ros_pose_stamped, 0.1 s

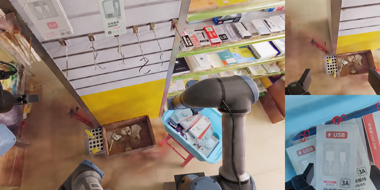R 520 -459 637, -19 -17 -97, -92 -31 23, 88. L 380 369 1278, 48 0 -88, 1 -100 1, 88. Camera 55 -48 1869, 46 -4 -89, -9 -100 0
right_pose: {position: {x: 0.5200, y: -0.4591, z: 0.6369}, orientation: {x: 0.810, y: -0.572, z: -0.028, w: 0.123}}
right_gripper: {position: 0.0875}
left_pose: {position: {x: 0.3797, y: 0.3689, z: 1.2778}, orientation: {x: 0.969, y: 0.004, z: 0.249, w: 0.002}}
left_gripper: {position: 0.0876}

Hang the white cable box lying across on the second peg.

right_pose: {position: {x: 0.5224, y: -0.4578, z: 0.6114}, orientation: {x: 0.810, y: -0.573, z: -0.029, w: 0.124}}
right_gripper: {position: 0.0873}
